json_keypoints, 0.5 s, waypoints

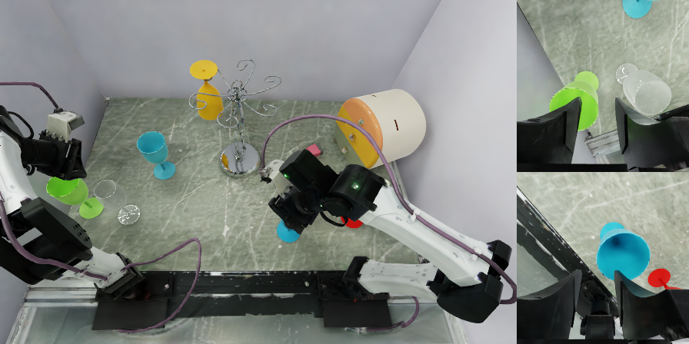R 137 -117 209, 26 36 -90, 82 -58 1, 43. L 264 451 214, 48 -22 -85, -38 -93 2, 44. Camera -124 -4 854, 52 -4 -86, -1 -100 4
{"right": {"points": [105.6, -160.1, 316.6, 111.8, -99.0, 208.8, 163.0, -135.2, 209.4]}, "left": {"points": [206.1, 477.1, 315.6, 251.9, 421.5, 214.4, 276.2, 480.9, 213.1]}}

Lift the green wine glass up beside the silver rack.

{"right": {"points": [105.6, -160.1, 316.5, 111.5, -98.7, 208.8, 163.3, -135.4, 209.4]}, "left": {"points": [185.0, 487.9, 317.3, 222.6, 440.0, 209.1, 245.3, 499.4, 209.4]}}
